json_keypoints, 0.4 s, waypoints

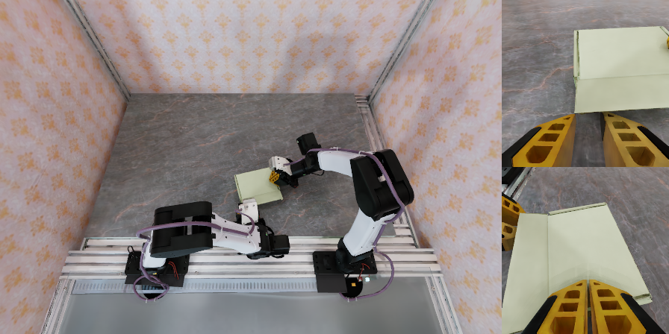R 283 -80 53, -6 79 -61, 100 7 -1, 0. L 170 16 31, 83 15 -53, 18 -98 0, 24. Camera -111 2 851, 49 0 -87, 0 -100 0
{"right": {"points": [290.0, -174.1, 126.9, 272.6, -80.3, 53.4, 292.6, -78.9, 53.3]}, "left": {"points": [69.4, -2.5, 94.5, 173.5, -5.7, 31.0, 165.5, 37.7, 31.1]}}

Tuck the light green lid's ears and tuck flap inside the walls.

{"right": {"points": [289.1, -174.3, 127.3, 272.3, -80.8, 53.3, 292.2, -79.3, 53.3]}, "left": {"points": [73.8, -1.2, 91.2, 178.9, -1.6, 29.4, 170.1, 40.9, 29.4]}}
